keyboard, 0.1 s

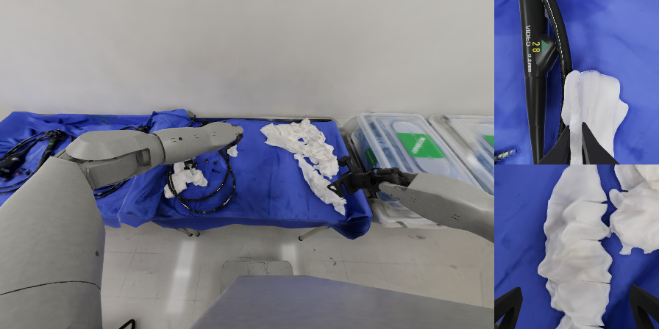R 386 617 303, -25 87 42, 85 -1 53, 88. L -117 675 571, -27 85 46, 86 0 51, 9. Camera 745, -1 84 54, 100 1 0

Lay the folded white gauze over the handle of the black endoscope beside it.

R> f1 z2 L> a8 f1 s1 q1 j1 x9
